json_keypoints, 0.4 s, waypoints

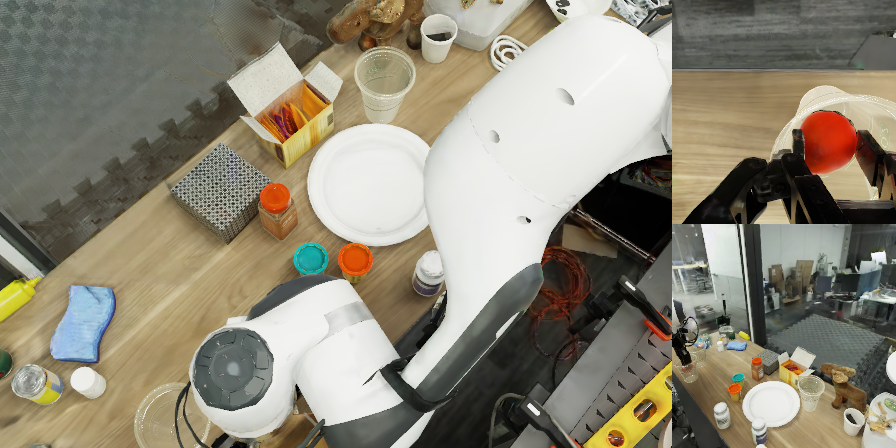R 440 384 87, 0 -1 -100, 1 100 -1, 36. Camera 289 415 989, 29 -29 -91, -71 -71 0
{"arm": {"points": [440.0, 385.9, 207.3, 440.0, 356.0, 87.7, 440.3, 412.5, 86.9]}}

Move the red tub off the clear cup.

{"arm": {"points": [443.0, 391.6, 200.0, 442.5, 357.9, 80.1, 442.8, 424.9, 80.0]}}
